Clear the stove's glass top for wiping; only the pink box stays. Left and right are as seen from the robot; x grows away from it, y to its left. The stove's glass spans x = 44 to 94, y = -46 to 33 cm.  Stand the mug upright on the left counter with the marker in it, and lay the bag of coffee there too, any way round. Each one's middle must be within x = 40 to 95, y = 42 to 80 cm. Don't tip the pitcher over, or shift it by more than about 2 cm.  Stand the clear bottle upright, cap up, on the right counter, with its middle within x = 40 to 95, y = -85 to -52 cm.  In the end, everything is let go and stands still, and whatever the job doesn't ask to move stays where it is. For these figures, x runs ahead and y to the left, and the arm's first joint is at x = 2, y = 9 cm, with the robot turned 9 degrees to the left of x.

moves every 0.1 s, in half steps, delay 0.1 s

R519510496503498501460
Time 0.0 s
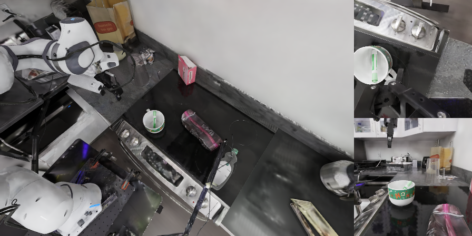C563 R423665353503599484408509537088e396551256

R537520492503498501460
R577540486505494501460
R613556479508492502470
R641570472510488501481
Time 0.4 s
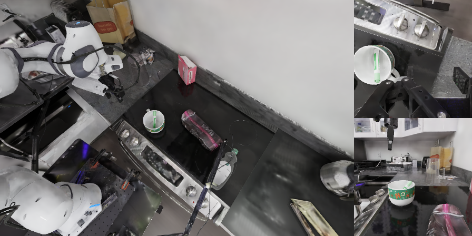C563 R431669352502599487407507537053e398551257

R653578469510488501491
R658580469510486501500
R656580470510484501500
R649578474510484501500
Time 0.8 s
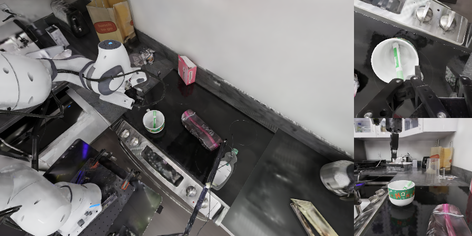C563 R454681346501600493406503533043e405553262

R642576478510486501500
R621564486510488501500
R605554495508490502500
R583540503508490502500
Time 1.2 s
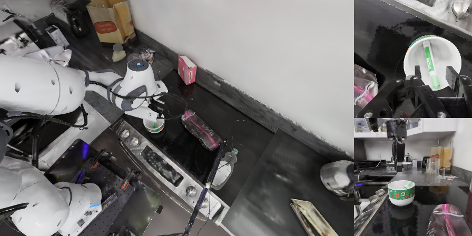C563 R473691341501600497404502529043e413556268

R565528509506492503500
R542516513505494501500
R527506515505496501500
R516500516
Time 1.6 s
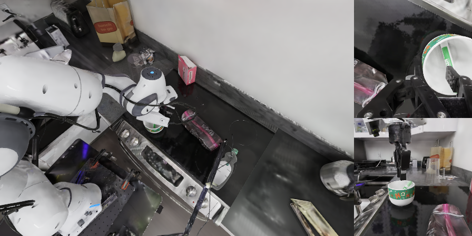C563 R480695340500600498404501526043e417558271

R511496515
R511496512
R511496512
R509498508
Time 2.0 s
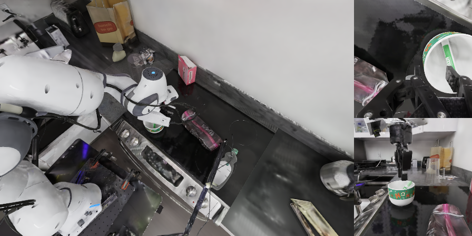C563 R480695341500600500403500526043e418558271

R507500505
R504502502
hold
hold
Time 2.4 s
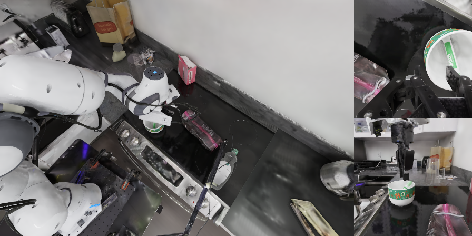C563 R481695342500600500403500525043e418558272

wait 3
R501516497
R501534497
R502558496
R501576495
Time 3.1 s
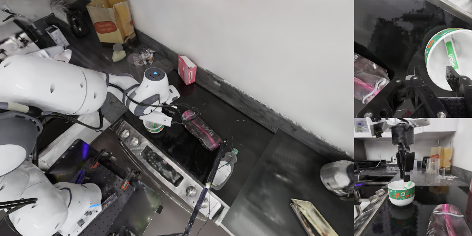C563 R482698342500600501403500525043e420560274

R500584496
R500584496
R498568497
R497554499
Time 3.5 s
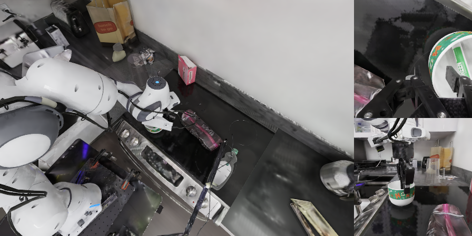C563 R482710341500600500403500525043e425564279

R498530501500500500460
R499512503500500500460
R499502505500500500460
R499498505500500500471
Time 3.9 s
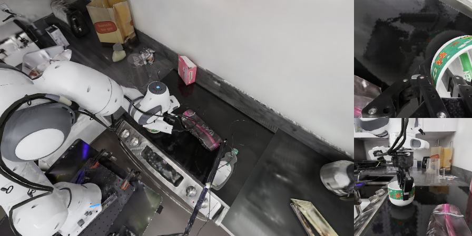C563 R482714341500600500403500525019e427566282

R498498504500500500481
R497498502500500500491
R495500499498500501493
R495502499498500501494
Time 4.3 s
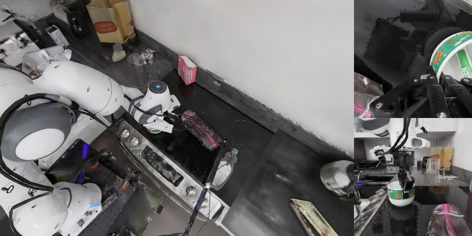C563 R483714342500600500403500525006e427566282

R495502499498500501494
R495502499
R494502497
R495502499
R495502499
R495502499
R494502497
R494502497
R494502497
R494502497
R494502497
R494502497
R494502497
R494480497
R494460497
R483434503
R478408510
R453404527
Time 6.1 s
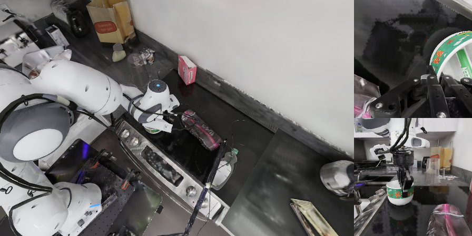C563 R480712342498600499403499525006e425565281

R430410538
R394434552
R368454560
R354468563
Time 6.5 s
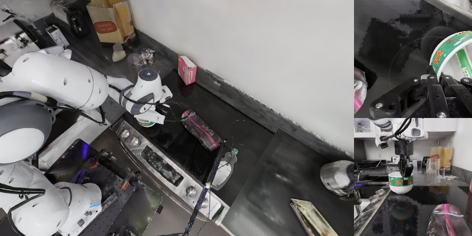C563 R467704350498600499403498524006e419561279

R351472565
R361472571501502495494
R368470576503502494494
R377470587503504494494
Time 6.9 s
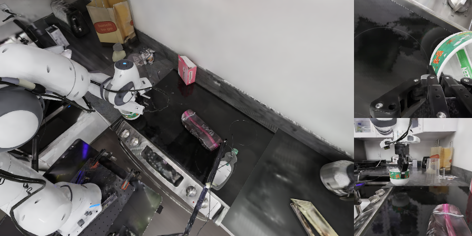C563 R442704362498600498403498524006e412561281

R385470601504504495494
R395472618504504495494
R402478630502504496494
R412484643
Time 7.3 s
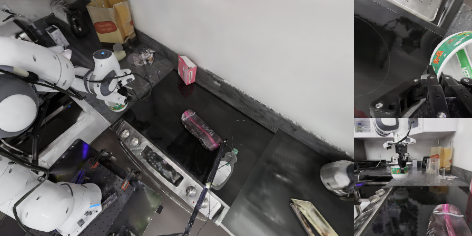C563 R422702375498600499403499524006e408563287

R418488651
R427490662
R432492671
R437492675
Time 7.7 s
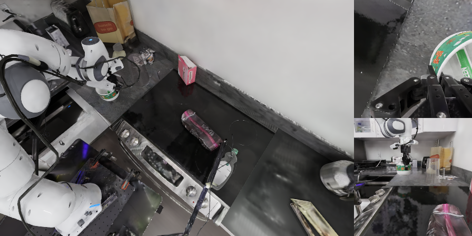C563 R407702395498600499403498524006e405570297

R439490678
R446490667
R450490658
R464498634502502496494
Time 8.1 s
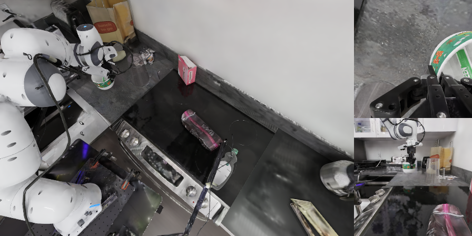C563 R396703415498600498403498524006e402582309

R474506614504502495494
R489528585504502495494
R498546561503504494494
R506546543501504495494
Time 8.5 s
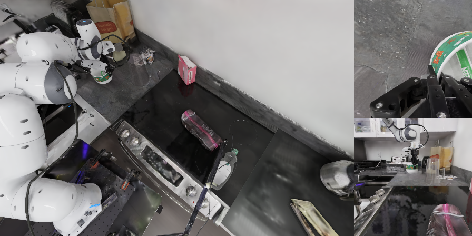C563 R391709426498600498403498524006e400593317

R510540533503502494494
R512524532506502494494
R512512532506502494494
R510506529506502494494
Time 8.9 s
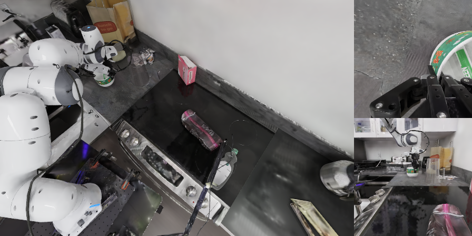C563 R391715427497600497403498524006e400599320

R510504525506502494494
R509504523506502494494
R509504520506502494494
R509504520506502494494
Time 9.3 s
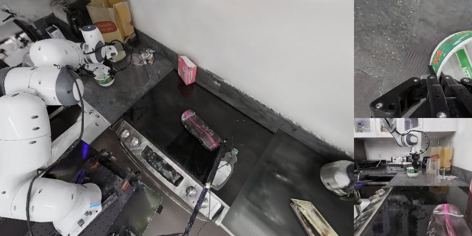C563 R391716428497600498403498525006e400600320

R509504520506502494494
R508504518505502493494
R508504514503502494494
R506506510
R506506506
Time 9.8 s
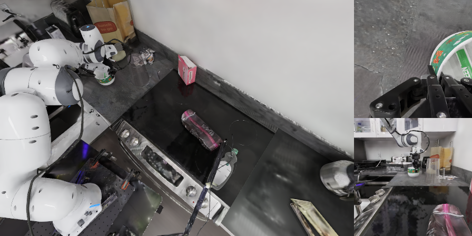C563 R391715430500600499403500525006e399600321

R506508503
R507508500
R506508499
R506508499
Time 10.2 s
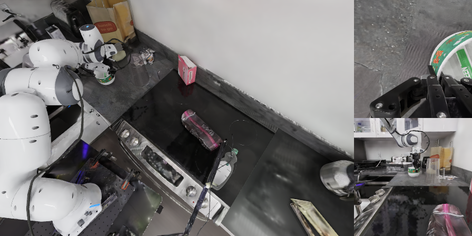C563 R392715430500600500403500525006e399601321

R506506499
R506506499500500500534
R505506497500500500534
R505506497500500500531
R499498498498500501521
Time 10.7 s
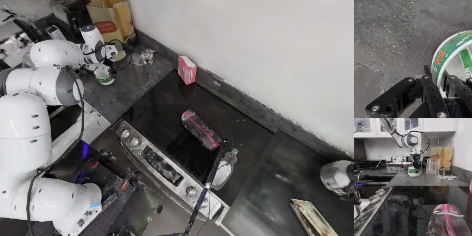C563 R393718430501600500403501526028e399601321

R496488498498500501511
R496484500
R495486496
R496490493
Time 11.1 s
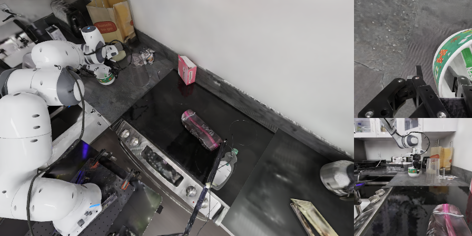C563 R393717431501600501403500526040e399602322

R497494490
R497494490
R498494492
R497496495
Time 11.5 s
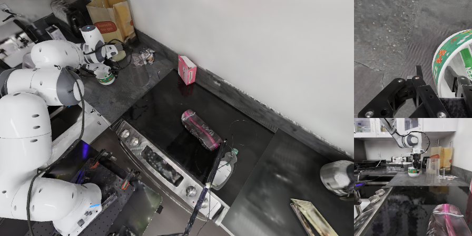C563 R393716431501600499403501525040e399602321

R497496495
R498478497
R500458496
R500422493
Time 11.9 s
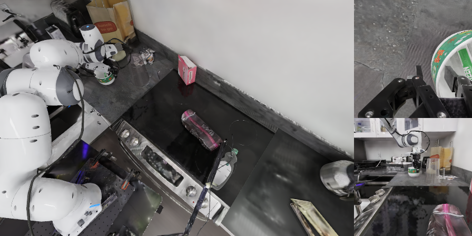C563 R392714431501600499403501525040e399600321

R499392491
R502386467502500503500
R501394442
R507412397503504505500
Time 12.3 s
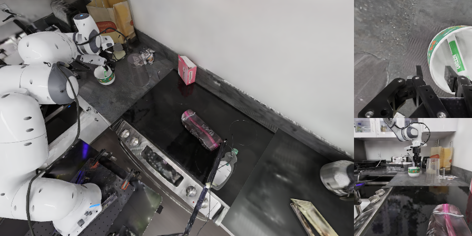C563 R392698430501600501403501525040e399591316

R513426359501504506500
R538438342504506507540
R562446335507506508540
R596458343508506507540
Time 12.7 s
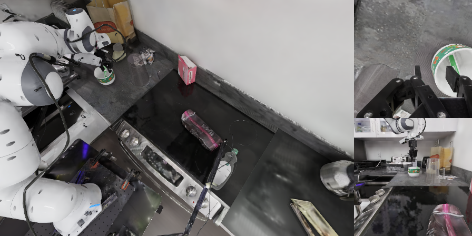C563 R397687414500600500404500528053e402575303

R619468353508504507535
R632474364508502507525
R633478375510502506515
R633480382513500506506
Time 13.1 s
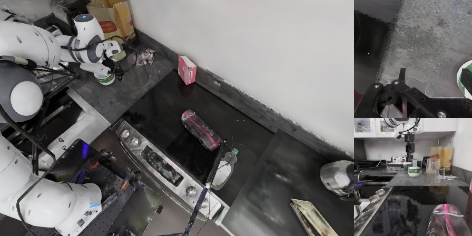C563 R417682394498600501405497532088e405563287

R631480387512500505500
R632478389512500505500
R633476394512502505500
R634476395514502504500
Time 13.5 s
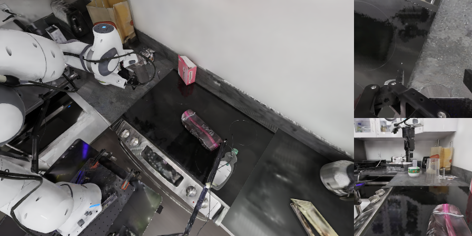C563 R438679378495600504406494534088e407557276

R633476398514502504500
R634478400514502504500
R632478401513502502500
R632478401511500503500
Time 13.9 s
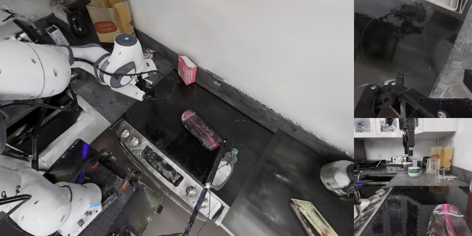C563 R460676362493599508407491537088e409555268

R632478401511500503500
R632476401509500504500
R633476403509502504500
R635476406509502504500
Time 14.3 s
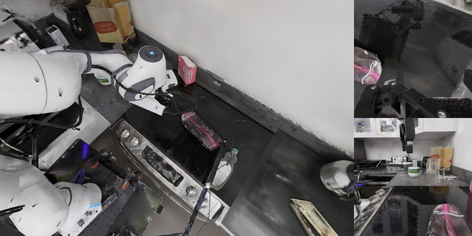C563 R480673345492599510408489539088e411554262

R638474411512500505500
R642474414512500505500
R646478416509500504500
R651482418509500504500
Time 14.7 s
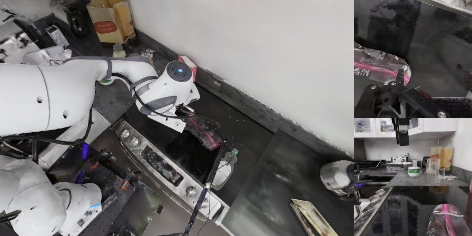C563 R500668329491599514410486541088e415554260

R656488422506500503500
R660490422506500503500
R663494422506502503500
R667498422508502502500
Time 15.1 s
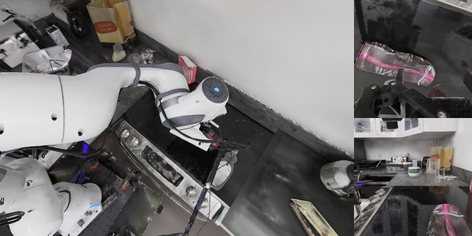C563 R520664314489598517411483543088e423557261

R672504422508500502500
R676512424507500500500
R681518426505502497500
R683528429502504492500
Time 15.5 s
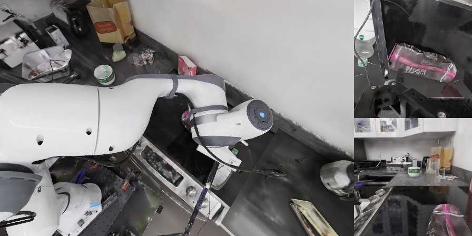C563 R541663300489597520413481545088e436564263

R686534430499504487500
R686542434498504485500
R686546434500504484500
R683550436500504484500
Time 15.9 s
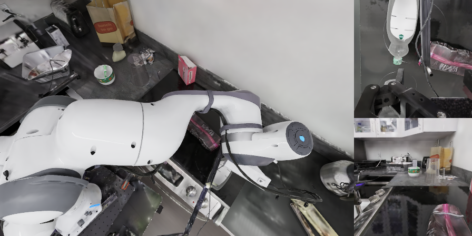C563 R564666289496598519414487550088e450575263

R679554438500506484500
R656566450500506484500
R631576464500504484500
R586594485508502498500
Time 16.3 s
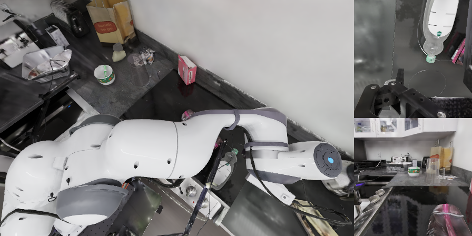C563 R584674279502598517417492555088e463590261

R554606501516500512500
R518612515523498519500
R495616519525500523500
R481608523523500519500
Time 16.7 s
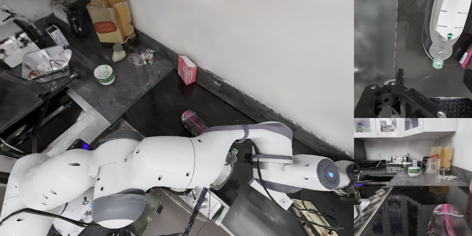C563 R584689280492597525418480554088e470603258

R474598527522500518500
R480574525519498512500
R488554519516498507500
R502532511513498502500
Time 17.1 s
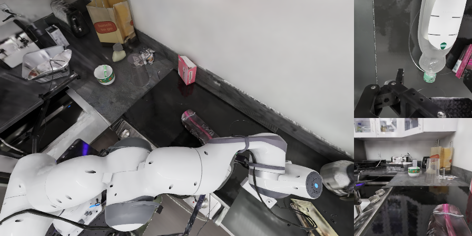C563 R578702283482593532422467553088e473610257

R509518504509498499500
R514510501507498496500
R518508499507498496500
R518508499506498494500
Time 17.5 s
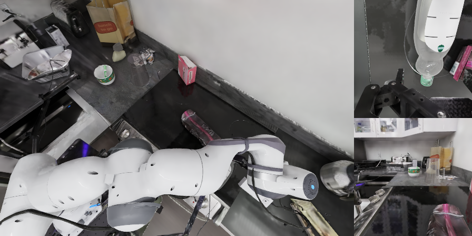C563 R577703284481592533422465552088e474612256

R518510499506498494500
R515512498504498495500
R512510497
R509508499
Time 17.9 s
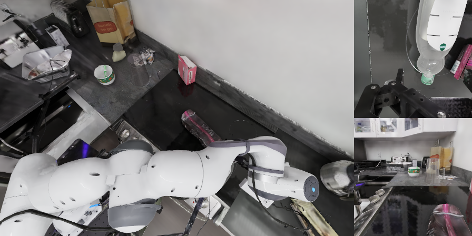C563 R578704284482592535421465551088e474613256

R507502500
R505500501
R504498502
hold
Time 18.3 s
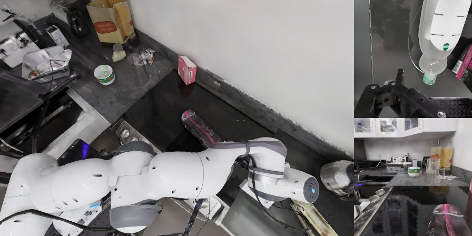C563 R579704284482592535421466550088e474614255

hold
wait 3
R491516508500500504500
R487532517501498509500
R480550525500498516500
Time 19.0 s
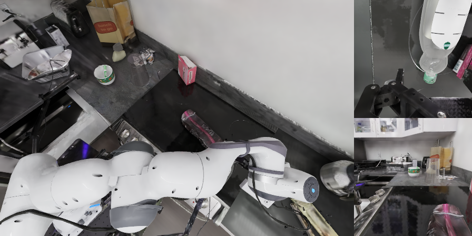C563 R579705285482592535421465550088e475616256

R476562530499496519500
R479564528499498514500
R483562523498500508500
R485554518497502506500
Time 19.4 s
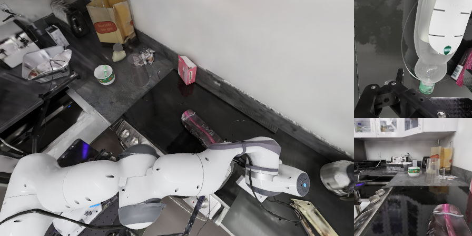C563 R575715290475590536422459547088e476624256

R487546517
R489538518
R489536518
R491524512
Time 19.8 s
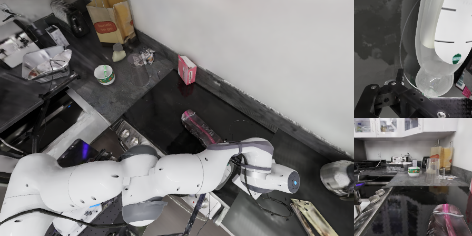C563 R573722292474590536422459547088e476628257

R491514505
R493504500497502502460
R495500499497504502460
R495500499497504502460
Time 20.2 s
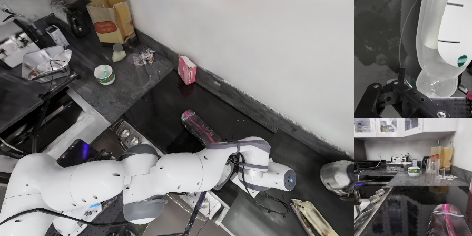C563 R573724293474590536422459547074e476629258

R494500497497502502460
R492498498497502502460
R492500498497502502460
R492500498497502502460
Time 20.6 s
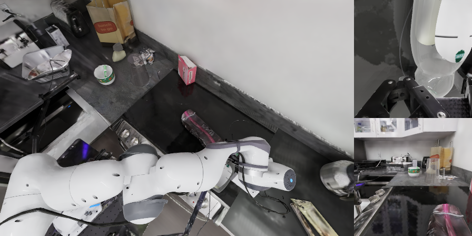C563 R573724294475590536423459548059e476629258

R492500498497500502460
R494500497
R495500496
R500500496
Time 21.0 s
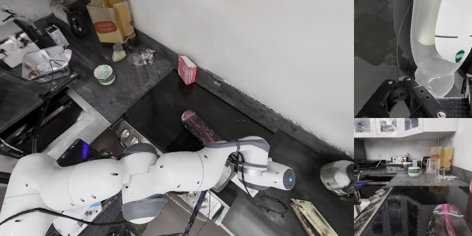C563 R572724294474590536423459549059e476627258

R500500496
hold
hold
hold
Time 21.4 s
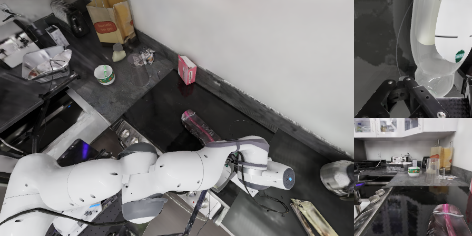C563 R572724293474590535423459549059e476627258

hold
R506490483500492496490
R511482466500486493490
R522472430500470484490
R531464401500458477490
R540466373500446472490
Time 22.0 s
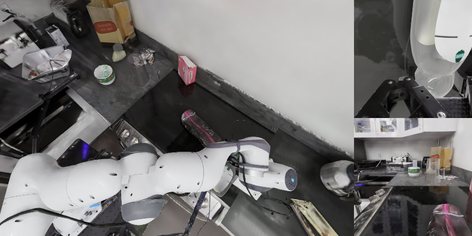C563 R574722285476592529416465541059e476626256

R543472358499440470490
R544482352501438469490
R547488353501436469490
R545490366501438469490
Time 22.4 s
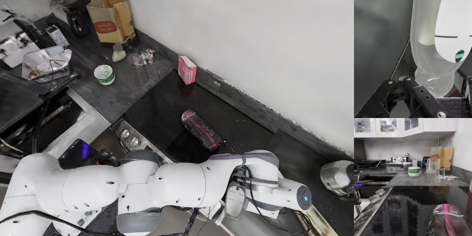C563 R580719262482596521404479516059e476624250

R545490377499442470490
R540494401501448474490
R534500418501454478490
R527512438501460481490
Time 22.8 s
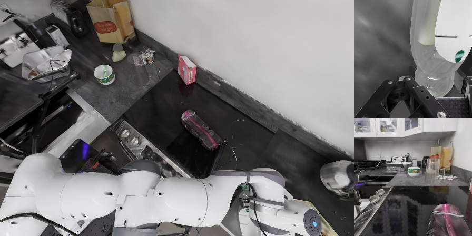C563 R585719243490598515401491491059e476623244

R525524451502464483490
R520532467503470485490
R518538476504474486490
R514530488504482491490
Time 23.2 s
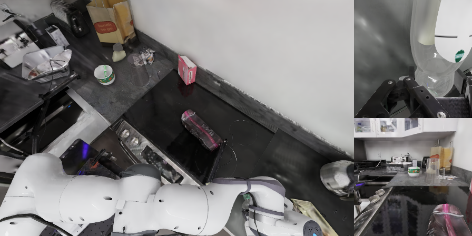C563 R588722236495599512403498477059e476624242

R511518496506488494490
R511508503504492495521
R512502505506494494521
R513502506507494496521
